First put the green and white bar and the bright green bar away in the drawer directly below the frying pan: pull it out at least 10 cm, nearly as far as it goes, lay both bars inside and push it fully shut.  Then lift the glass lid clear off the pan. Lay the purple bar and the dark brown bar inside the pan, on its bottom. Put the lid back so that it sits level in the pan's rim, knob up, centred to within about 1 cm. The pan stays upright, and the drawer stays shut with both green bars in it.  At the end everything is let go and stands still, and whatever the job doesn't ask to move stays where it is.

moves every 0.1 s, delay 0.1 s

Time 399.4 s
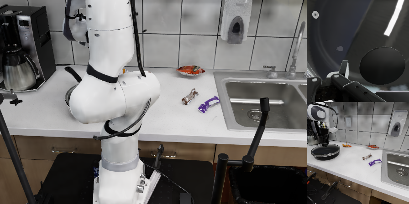C531 R437664546485599496530500404087e464530455

hold
hold
hold
hold
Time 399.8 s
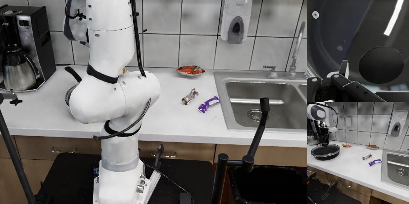C531 R437664546485599496529500404087e465530454

hold
R500500500499500500460
R500500500499500500460
R500500500499500500460
R500500500499500500460
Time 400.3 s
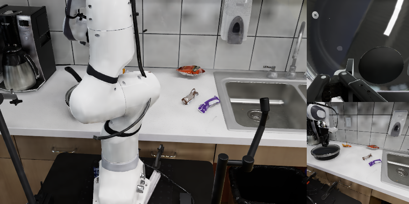C531 R437664546485599496529500404069e465530454

R499491500499500500460
R499482500499500500460
R499475501499500500460
R499468501499500500460
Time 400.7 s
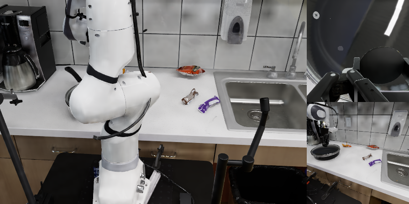C531 R437663545485599495529500404059e465530454

R499467503
R500468505
R500473506
R501478506
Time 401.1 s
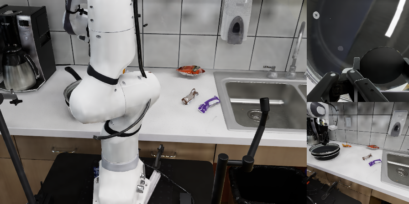C531 R436658545484599494530499405059e467529451

R501482506
R501485506
R501486506
R501486506
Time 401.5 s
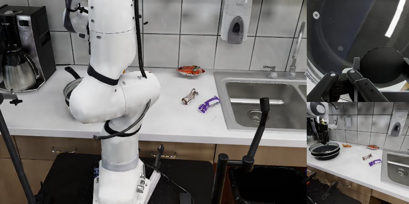C531 R436657545484598494530499405059e467529450

R501486506
R501487505
R500491504
R501496502
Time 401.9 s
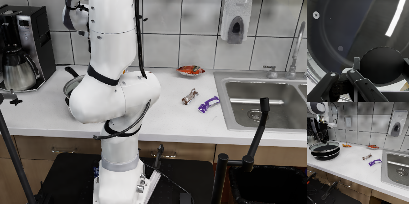C531 R436654546485599495530499404059e468529449

hold
R501502500
R501502500
R500502500
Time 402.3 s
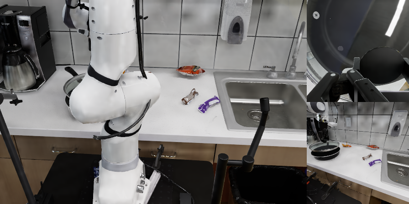C531 R437653546485599495529500404059e468528449

R500502500
R499502500
R486502499500497499490
R472502497500495499490
R447502495500490499490
R427502495500487499490
R414502496500485500490
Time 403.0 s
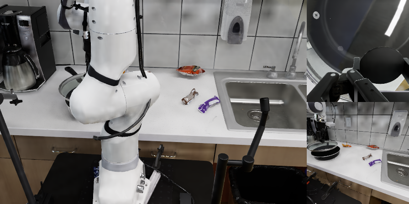C531 R429652545486599494535500406059e466529449

R409503497500484500490
R408504498500484500490
R409505498499485500490
R409505499499485500490
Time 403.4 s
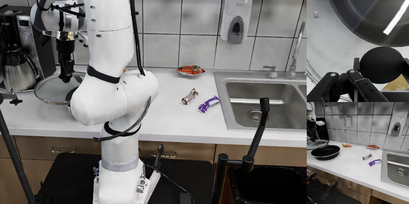C531 R403652542487599493550500414059e459531453

R409505499499485500490
R409507500499485500490
R410509500499485500490
R427524502499488500490
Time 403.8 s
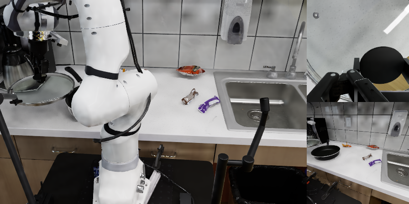C531 R377652540488599491564501423059e448536459

R444539504498491500490
R468550506498495500490
R483555507499497500490
R490553508
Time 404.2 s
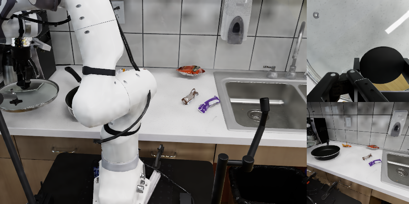C531 R362661539490599488570498428059e439543466

R491549507
R491538505501498502490
R490530504501498503490e495515517
R490520504501498503490e498511514
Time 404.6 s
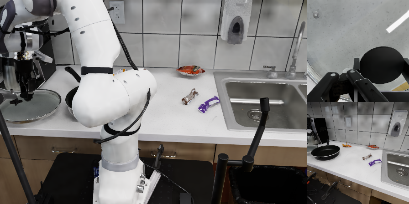C531 R362674539492599488570497429059e435548470

R491514504501498503490
R492508505501499503529
R492505504501499503529
R493505503501499503529
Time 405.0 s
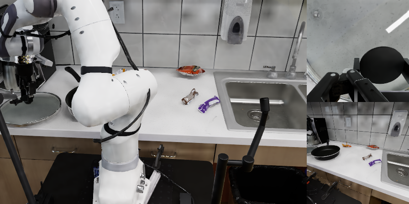C531 R361677540492599488571497429062e434550473

R494506501500499503521
R497510498500499502512
R499511498
R500511498
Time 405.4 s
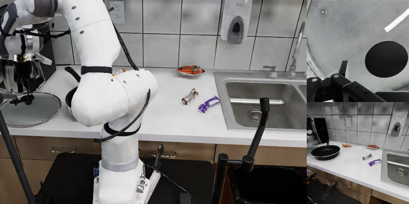C531 R360676541490599489571499429087e435550473

R501509498
R501506498
R501502499
hold
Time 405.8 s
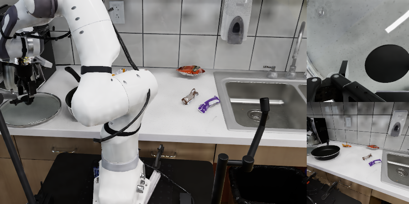C531 R360679541490599489571500430087e434551474

R500498499
R500498499
R500498499
R500498499
R500498499
R500498499
R500498499
R500498499
R500498499
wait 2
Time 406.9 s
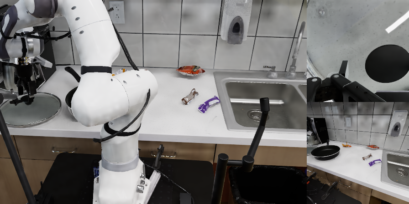C531 R360679541489599489571500430087e434551474

hold
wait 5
R502486502
R504472503
R525464504499509498500
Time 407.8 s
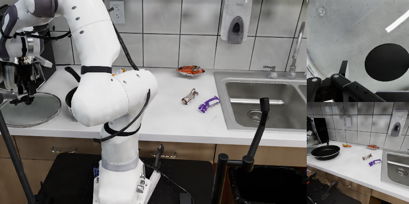C531 R359677541489599489571500430087e435550473

R547460505498518497500
R571469504498528495500
R586479501497535494500
R593486497497538494500
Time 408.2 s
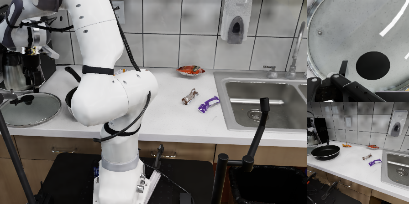C531 R371668544489599491559499419087e441544469

R593490496497540494500
R591490497499541495500
R589490498500542495500
R588490498500542496500
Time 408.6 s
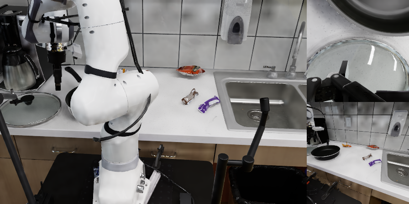C531 R399665544491599491523493403087e452536462

R587490499500541496500
R588490501501541495500
R588490502501541495500
R588491504501540495500
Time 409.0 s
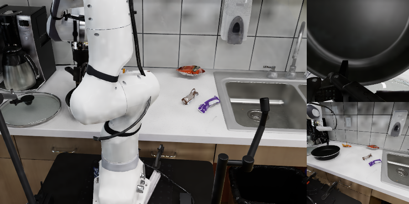C531 R426663543491599492481491402087e461531455

R587492506501540495500
R587494510501540495500
R587496513501540495500
R587499517501540495500
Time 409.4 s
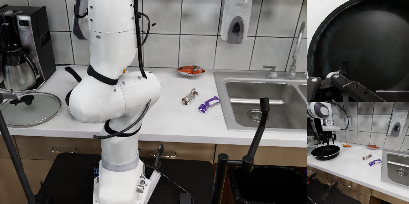C531 R452661544491599495444491418087e469529451

R587502520500540494500
R587504523500540494500
R588507526499540494500
R589509530499539493500
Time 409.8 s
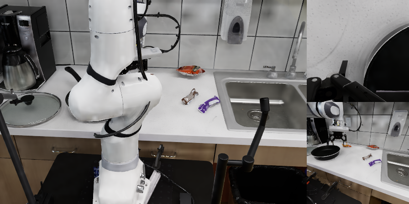C531 R478661547491600498416492447087e474529451

R590510533498540493500
R589511535498540494500
R590512536498540494500e507522551
R591513535498540495500e510525553
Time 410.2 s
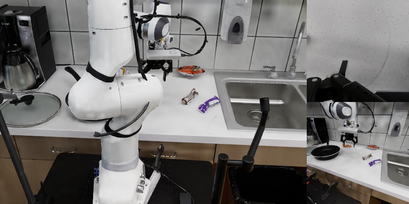C531 R504662552494600500402494484087e476531458

R591513534497540495500
R587519533497539496500
R583525532497537497500
R565534527496529497500
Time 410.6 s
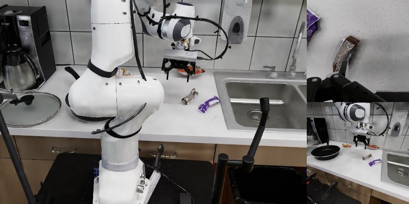C531 R530665558497600503403497523087e480537469

R550542522496522498500
R531539517496514498500
R518534515497509498500
R511523514498505498500
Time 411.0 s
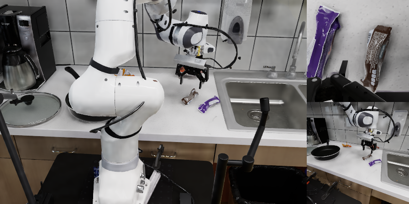C531 R543674561498600501410498543087e483545481

R508516514499503498500
R508509513499502498500
R508506511
R507504510
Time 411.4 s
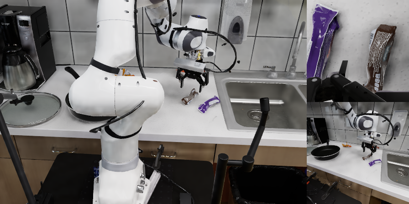C531 R544678562498600500410498544087e484548484

R507504509
R507505509
R507505509
R506505508
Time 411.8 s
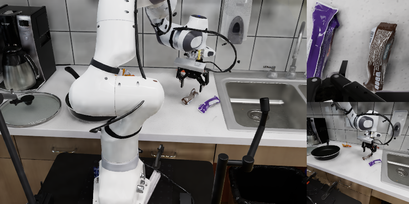C531 R544678563499600500411499545087e484548485

R504504505
R503502503
hold
hold
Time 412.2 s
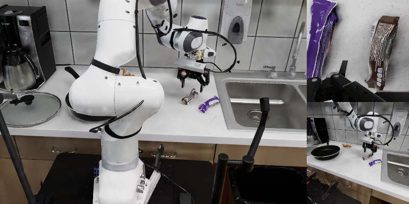C531 R546680565500600500411500546087e484550486

R500498498
R499498497
R498498497
R498498497
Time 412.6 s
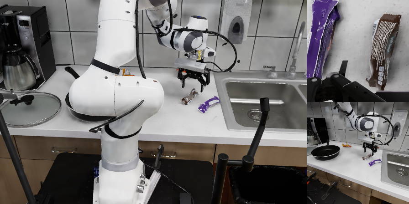C531 R546680565500600500411500546087e484550487

R498498498
R498498498
R497498498
R498498498
R498498498
R498498498
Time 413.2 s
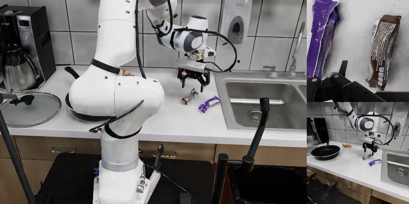C531 R546680565500600499411500546087e484550487

R499499498
R499499498
R499500498
hold
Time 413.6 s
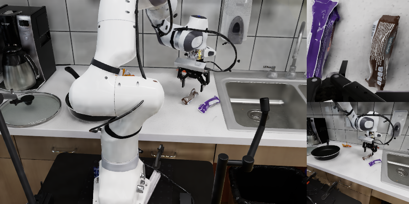C531 R546679564500600500411500546087e484550486

hold
hold
hold
hold
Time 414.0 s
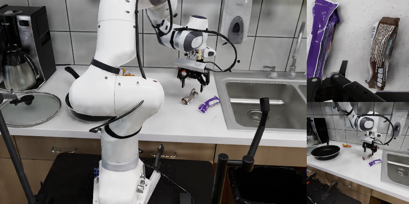C531 R546679564500600499411500546087e484550486

hold
R499506503501505500489
R498511506501510500489
R498520506501510500489
R499528506501508500500
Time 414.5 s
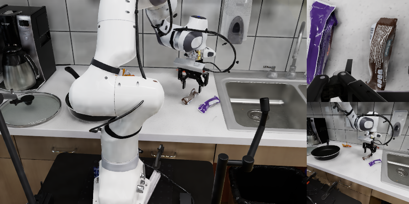C531 R545680564499600499413500550076e484550486

R501530506501505499500
R504529506501504499500
R505523507502503498500
R506517508502502499500
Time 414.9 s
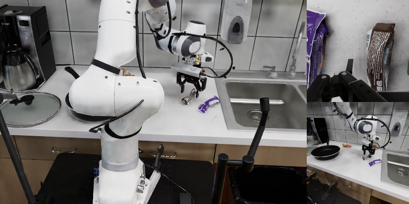C531 R543686563498600498416500554074e484552489

R506511508502501499500
R506508508
R506507509503501499460
R506507509503501499460
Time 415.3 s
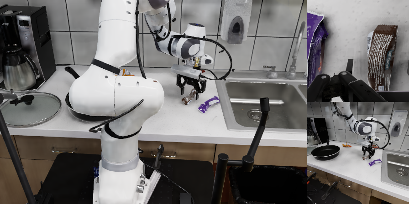C531 R543688563499600498416500554073e484553490

R506507509503501499460
R505507507502500499460
R504506506501500499460
R503504504500499500460
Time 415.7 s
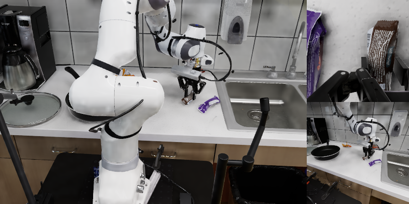C531 R544689564499600500417500556035e484554490

R502491503500499500470
R501480501500499500476
R500464499500499500476
R499450496499499501476
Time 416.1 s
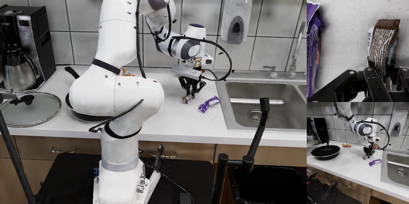C531 R545688567500600501417500556024e484554490

R497447492
R495449490
R493460488497501501490
R493471487497501500490
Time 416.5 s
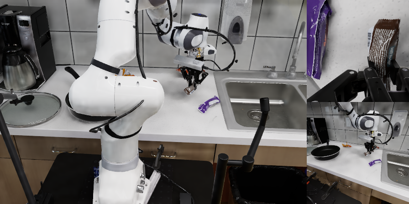C531 R547676568500600503416498554024e484550487

R493480487496501500490
R493485486496502500490
R493488486496502500490
R494489486496502500490
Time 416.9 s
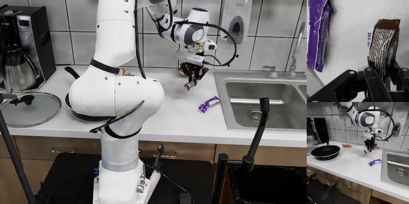C531 R546672569500600503416498554024e483548485

R494490486496502500490
R494490486496502500490
R494490486497502500490
R494490486497502500490
R494491488
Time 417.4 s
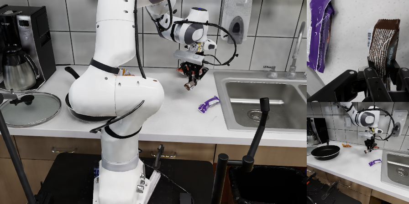C531 R546672568500600502416499554024e483548484

R495493491
R497497494
R499500497
hold
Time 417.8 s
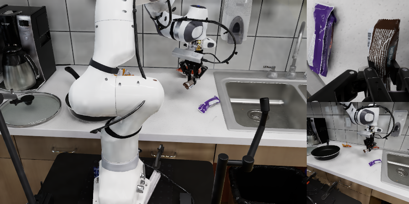C531 R545669565500600500417500555024e482546482

R501502501
R501501503
R501501503
R501501503
R502501503
R502501503
R502501503
R502501503
R502501503
R502501503
R502501502
R502502502
R502502502
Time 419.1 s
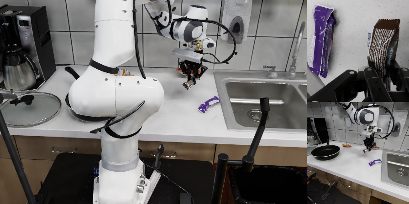C531 R544669565500600500417500555024e482546482

R502502501
R501501501
hold
hold
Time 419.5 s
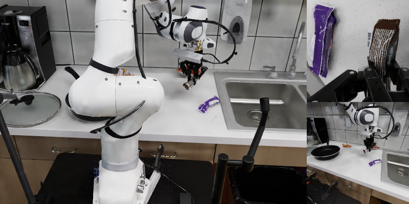C531 R545670565500600500417500555024e482546482

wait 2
R486499497500497501490
R473498494500494501490
R447496489500489501490
R426494483500485502490
R411491478500483502490
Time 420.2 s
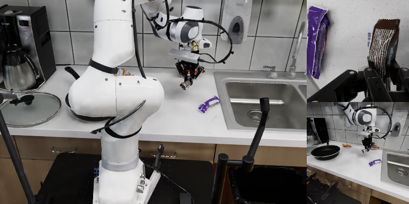C531 R538670566501600499414501551024e480545481

R405488474501482503490
R404487471501482503490
R405487468501482503490
R407488468501483503490
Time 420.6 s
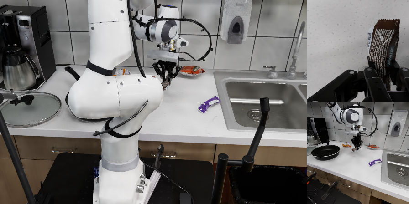C531 R515669564500600498407501536024e474539474

R408490468502483502490
R410491468502483502490
R411493469501483502490
R412494469501483501490
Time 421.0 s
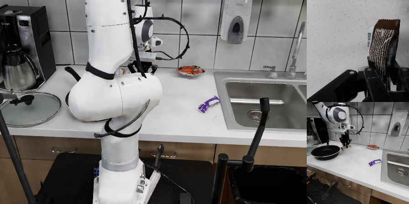C531 R488667559500600499402500519024e470534464

R413495471501483501490
R413497471501483501490
R414497472501483500490
R419503473501483500490
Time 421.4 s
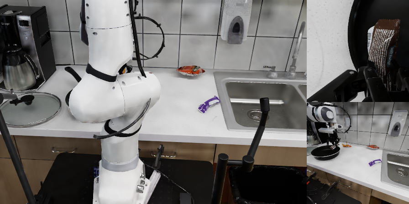C531 R457667552499600499400499499024e466532458

R423508474501484500490
R440525477501487500490
R455541482500490499490
R475551487500494499490
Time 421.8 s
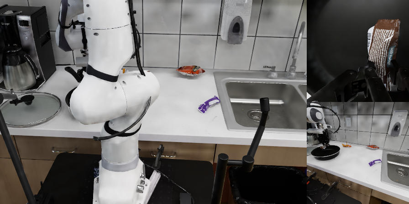C531 R433669547499600500401499483024e460532458

R488555491e481519533
R495546494e487517529
R499535495
R500521497
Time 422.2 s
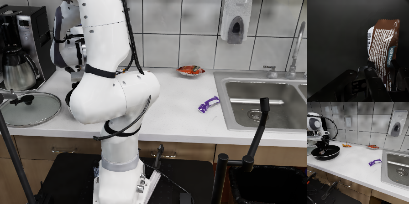C531 R428684545501600500402501479024e454537466

R498511498
R497504498499500501532
R497501498499500502532
R497500498499500502532
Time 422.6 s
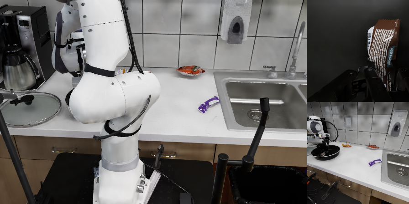C531 R429688545501600500402501479028e453539469

R498500497499500501524
R498500496499500501514
R498501496
R498501496
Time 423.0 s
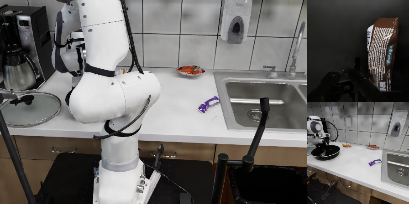C531 R428688545501600500402501480057e453539469

R499501497
R501500497
R501500498
R501500498
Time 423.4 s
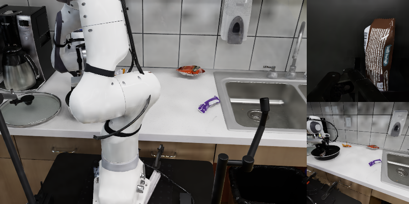C531 R428688545500600500402500481057e453539469

R501500498
R501500498
R501500498
hold
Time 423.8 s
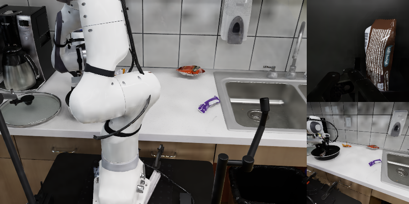C531 R428688544500600500402500480057e454539469

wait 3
R500486499
R500474499
R501451500
R502433501
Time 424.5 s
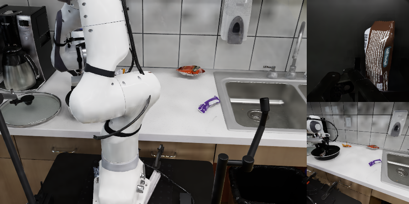C531 R428686544500600499402499480057e455538467

R519427502501504499500
R536429503501508497500
R560451503502514495509
R575472502502518494509
